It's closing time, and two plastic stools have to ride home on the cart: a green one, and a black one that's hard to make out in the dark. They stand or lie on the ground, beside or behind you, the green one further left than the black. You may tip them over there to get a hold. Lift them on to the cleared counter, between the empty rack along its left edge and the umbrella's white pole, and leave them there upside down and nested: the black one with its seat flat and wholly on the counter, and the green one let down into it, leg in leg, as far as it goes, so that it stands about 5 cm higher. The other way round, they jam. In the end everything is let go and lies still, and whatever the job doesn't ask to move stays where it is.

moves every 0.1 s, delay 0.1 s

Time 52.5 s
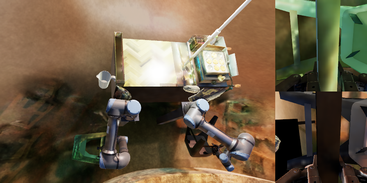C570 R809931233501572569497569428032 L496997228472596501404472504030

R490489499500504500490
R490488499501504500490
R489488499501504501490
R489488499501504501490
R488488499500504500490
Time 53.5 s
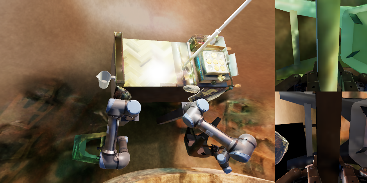C570 R799921232510571570488570430032 L496997228472596501404472504030

R489488499500504500490
R489488499500504500490
R489488499501504500490
R488488499501504501490
R489488499501504500490
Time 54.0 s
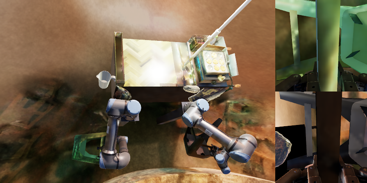C570 R794916231514571569484571431032 L496997228472596501404472504030

R489489500500503501490
R490489500500504500490
R489488500500504500490
R488488499501504500490
R489488499501504500490
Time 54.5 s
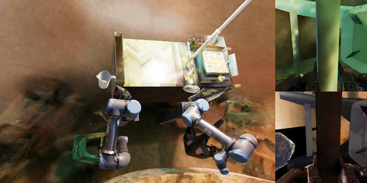C570 R789910231518571568480571432032 L496997228472596501404472504030

R489488499501504500490
R489488499500504500490
R489488499500504500490
R489489500500504500490
R489489500501504500490
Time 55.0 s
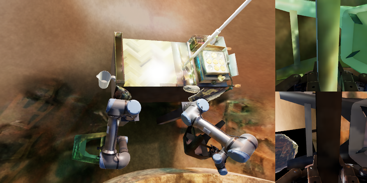C570 R784905230522570568476571434032 L496997228472596501404472504030

R489489499500504500490
R489488499500504500490
R489488500500505500490
R489488500501504500490
R489489500501505500490
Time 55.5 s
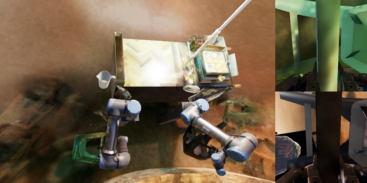C570 R780899230527570566472571436032 L496997228472596501404472504030

R489488499500504500490
R490489500500504500490
R489489499500504500490
R489489500501504500490
R488488499500505500490
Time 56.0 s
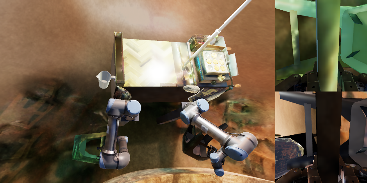C570 R775894230531570565468572438032 L496997228472596501404472504030

R489488500500504500490
R488489500500505500490
R489488500501504500490
R489488500501505500490
R490489499500504500490
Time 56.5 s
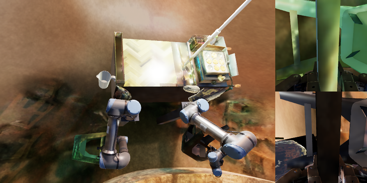C570 R770889229536569562464572441032 L496997228472596501404472504030

R490490500500504500490
R490489500500504500490
R489488500501505500490
R488488500500505500490
R488488499500504500490
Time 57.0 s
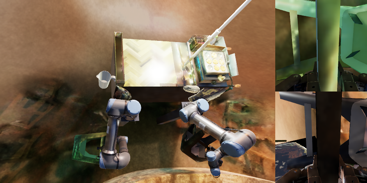C570 R765884229540569560460572443032 L496997228472596501404472504030

R488488500500504500490
R489488500501505500490
R490490501501505500490
R490490500500504500490
R489489500500504500490
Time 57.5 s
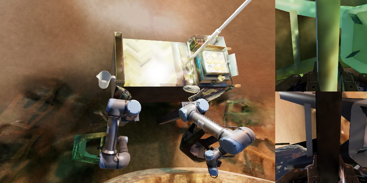C570 R760878229544569557456572447032 L496997228472596501404472504030

R488488500500505500490
R488488500500505500490
R489489500500505500490
R489488500500505500490
R489489500501505500490
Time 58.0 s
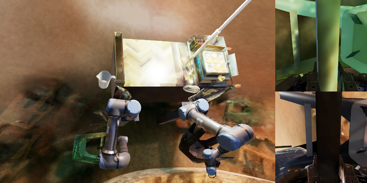C570 R755873228548569554453572449032 L496997228472596501404472504030

R490489500500504500490
R490490501501504500490
R489489501500505500490
R489488500500505500490
R489488500500505500490
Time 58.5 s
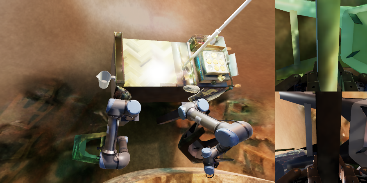C570 R750868228552569550449572453032 L496997228472596501404472504030

R489488500500505500490
R488489501501505500490
R489489501500505500490
R490490501501505500490
R490489501500505500490
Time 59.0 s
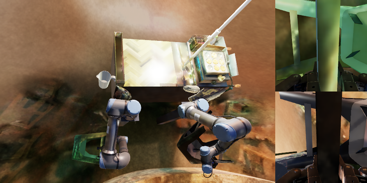C570 R745863228556569546446572457032 L496997228472596501404472504030

R489489500501505500490
R489488501500505500490
R489489501501505500490
R489489501500505500490
R488489500500505500490
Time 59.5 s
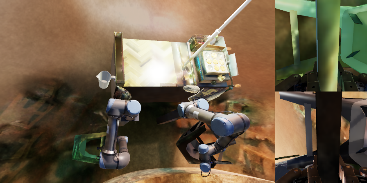C570 R740857228559569541443572462032 L496997228472596501404472504030

R489489501500505500490
R490489501500505500490
R490490502501505500490
R489489501501505500490
R489489501501505500490
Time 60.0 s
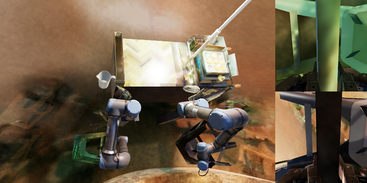C570 R735852228562569537440572466032 L496997228472596501404472504030

R489489501500505500490
R489489502500506500490
R489489502500506500490
R489488501501506500490
R489490501500505500490
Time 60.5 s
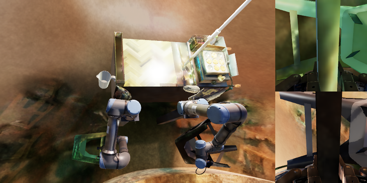C570 R730847229565569531437572471032 L496997228472596501404472504030

R489490501500505500490
R489490502500505500490
R489489502501505500490
R489489502501505500490
R489489502500505500490
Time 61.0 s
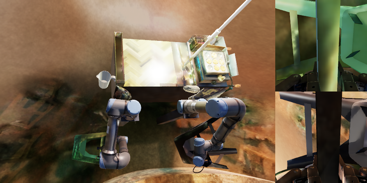C570 R725842229567569526435572476032 L496997228472596501404472504030

R489489502500506500490
R489489502500506500490
R490490502501505500490
R489490502501505500490
R489490503501505500490
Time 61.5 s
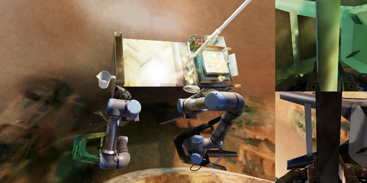C570 R720837230569569521433572482032 L496997228472596501404472504030

R488489502500505500490
R489489503500505500490
R489489503500505500490
R489489503500506500490
R489490503500506500490
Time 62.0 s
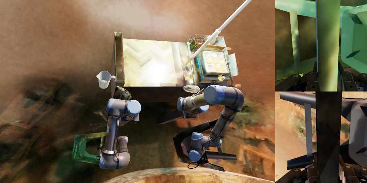C570 R714832231570569515432572487032 L496997228472596501404472504030

R489491503500505500490
R489491503501505500490
R489490503501505500490
R489489502500506500490
R489489502499505500490
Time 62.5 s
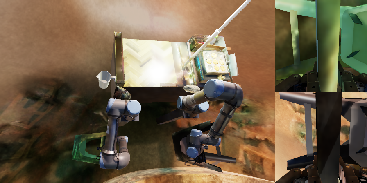C570 R709827232571569509431572493032 L496997228472596501404472504030

R489489503500505500490
R488490504501505500490
R488489503500506500490
R489490502500505500490
R490490502500505500490
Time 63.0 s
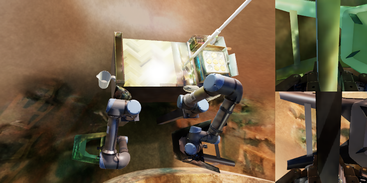C570 R704822234572570503430572499032 L496997228472596501404472504030

R489491504501505500490
R488489503500506500490
R488489503500506500490
R489489503500506500490
R488489503499505500490
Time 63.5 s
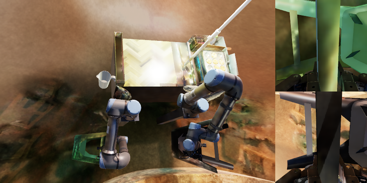C570 R699818235572570497430572505032 L496997228472596501404472504030

R489489503500505500490
R489489502500505500490
R490489503500506500490
R489489503499506500490
R489489504500506500490
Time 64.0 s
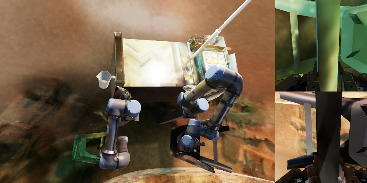C570 R694813237571570490431572510032 L496997228472596501404472504030

R489490505501505500490
R488490504500505500490
R488490503499505501490
R488490504499506501490
R489489503500505500490
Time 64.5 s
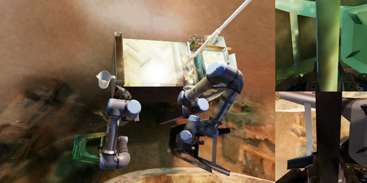C570 R689808239570570484432571516032 L496997228472596501404472504030

R489490504500505500490
R489489504500505500490
R489489505500506500490
R488490505500506500490
R489490504500506500490
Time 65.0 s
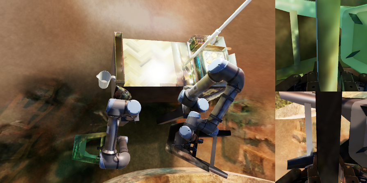C570 R684803242568570478433571522032 L496997228472596501404472504030

R489489504500506501490
R489488505500506500490
R489490505500505501490
R489490505500505500490
R490490504500505501490
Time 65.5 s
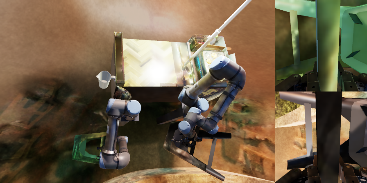C570 R679799244565571472435571528032 L496997228472596501404472504030

R489489506500506500490
R489489506500506500490
R488489506500506500490
R489489505499505500490
R489489506499505501490
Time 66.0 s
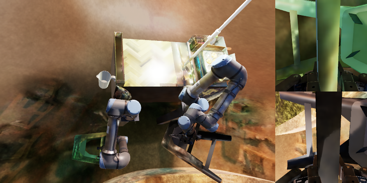C570 R674794247562571467437570533032 L496997228472596501404472504030

R490490505499505500490
R490490505500506500490
R490491506500506500490
R490489507500506501490
R490489508500505501490
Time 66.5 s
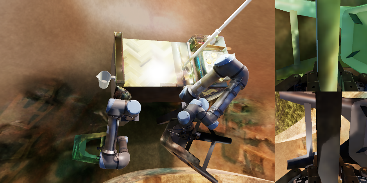C570 R670789250559571461440570538032 L496997228472596501404472504030

R490489507500505500490
R489490507500506500490
R489490507500506500490
R491491506500505501490
R491491507500505501490
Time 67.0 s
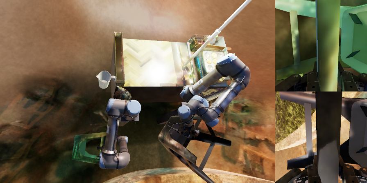C570 R665785254555571456443570543032 L496997228472596501404472504030

R491490507500505501490
R490489508500506500490
R490489508500506500490
R490490509500506500490
R490489508500506500490
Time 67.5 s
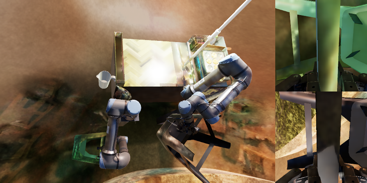C570 R661780258550572452447570548032 L496997228472596501404472504030

R491490508500506500490
R492491506500505500490
R493491507499505500490
R492491508499505500490
R491490510500506501490
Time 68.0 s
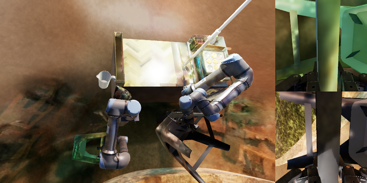C570 R658776261546572447451570552032 L496997228472596501404472504030

R491489509500506501490
R491489509500506501490
R491490509500506500490
R491490509500506500490
R494492507500505500490
